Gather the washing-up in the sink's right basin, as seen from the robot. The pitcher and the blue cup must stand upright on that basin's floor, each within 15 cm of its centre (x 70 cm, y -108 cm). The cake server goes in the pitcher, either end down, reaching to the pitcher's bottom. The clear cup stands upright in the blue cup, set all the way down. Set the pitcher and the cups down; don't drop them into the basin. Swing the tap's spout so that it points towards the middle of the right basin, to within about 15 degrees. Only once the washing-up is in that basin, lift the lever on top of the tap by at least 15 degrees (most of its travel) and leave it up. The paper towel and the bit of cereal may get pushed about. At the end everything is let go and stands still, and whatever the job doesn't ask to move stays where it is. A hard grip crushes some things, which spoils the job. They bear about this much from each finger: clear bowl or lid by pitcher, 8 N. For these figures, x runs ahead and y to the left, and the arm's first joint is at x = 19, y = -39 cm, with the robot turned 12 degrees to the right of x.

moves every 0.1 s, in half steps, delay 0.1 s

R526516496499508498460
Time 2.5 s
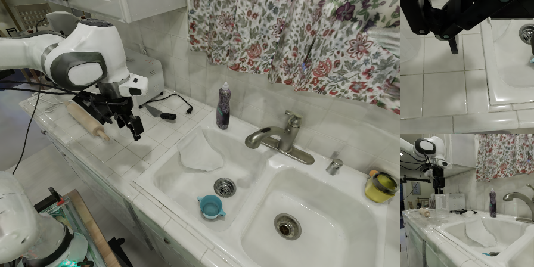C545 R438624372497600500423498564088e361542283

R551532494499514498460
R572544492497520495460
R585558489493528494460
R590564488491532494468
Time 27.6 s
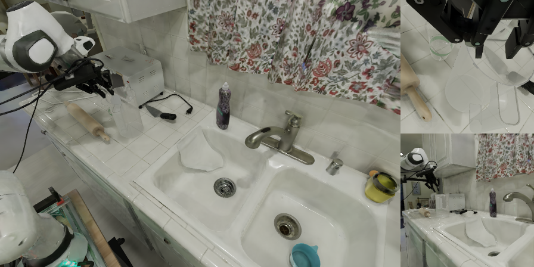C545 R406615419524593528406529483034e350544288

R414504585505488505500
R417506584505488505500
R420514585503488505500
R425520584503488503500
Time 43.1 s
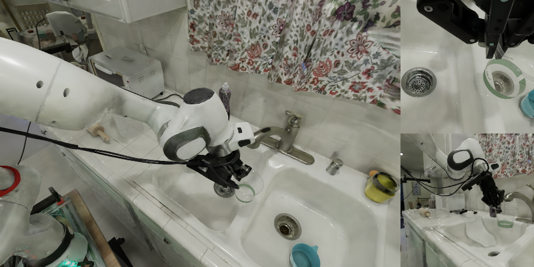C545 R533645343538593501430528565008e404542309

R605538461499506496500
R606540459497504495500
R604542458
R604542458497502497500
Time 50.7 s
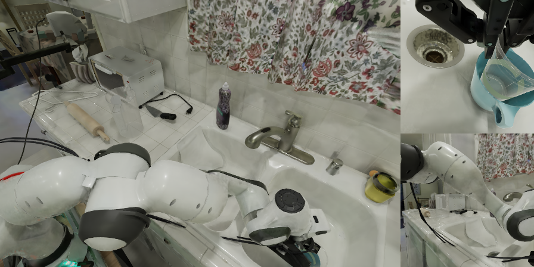C545 R591701310540592498434530569011e458596304

R498500501500500502514
R498500501500500502505
hold
hold
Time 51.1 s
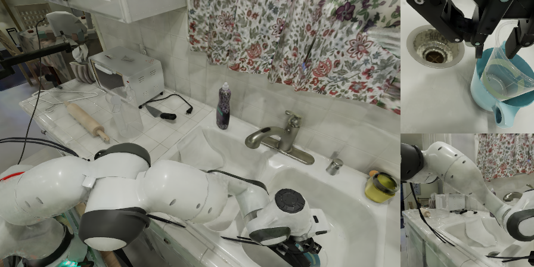C545 R591701310540592498434530569034e458596304

hold
hold
hold
hold
hold
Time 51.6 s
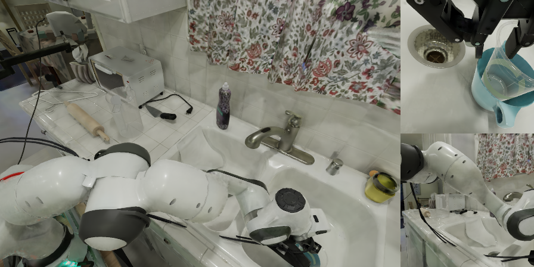C545 R590701311539592498434530569034e458596304

R487458503
R474418506
R441396522501490504500
R405390540502482509500
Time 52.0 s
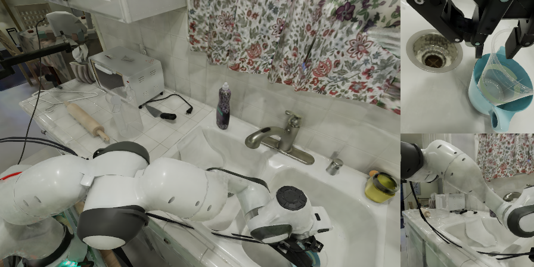C545 R591696311540592498434530569034e457593304

R382406548501476513506
R372424548500474515506
R374442540500474515505
R377450537501474513500
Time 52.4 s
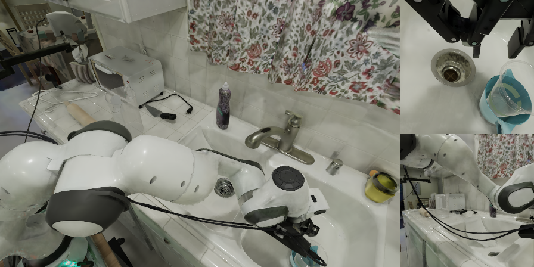C545 R582683319537593502428527564040e450579305

R379452535501474513500
R383452536501474511500
R385450539501474511500
R384448541503474511500
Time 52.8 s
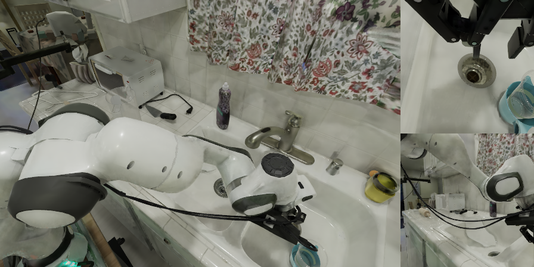C545 R570676325532595505420524555040e443568304

R385448539503474511500
R387448539501474511500
R387448537501474511500
R389450538502476509500
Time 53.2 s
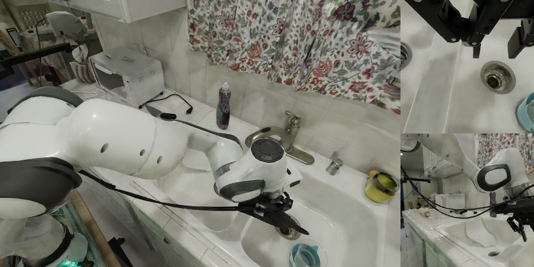C545 R558669332526596509414519546040e436560304

R389450538502476509500
R390448536502474509500
R392450534500474508500
R385440539499472510500
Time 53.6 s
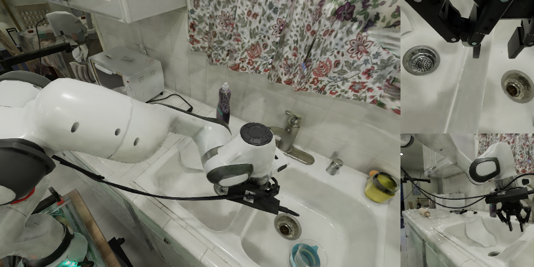C545 R547662339520597512408515537040e427553305

R375432544499470510500
R368422549501468511500
R366416548501468511500
R364414546500470508500
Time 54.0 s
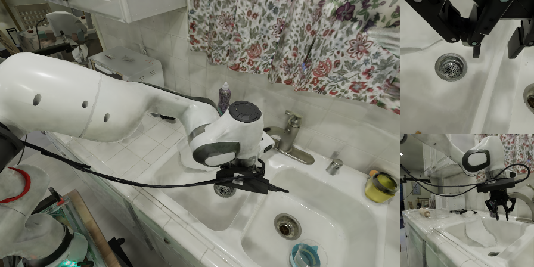C545 R533652348513598514403509525040e417547307

R367416544500474508500
R376430541500478506500
R385444537501482504500
R397456531501484502500
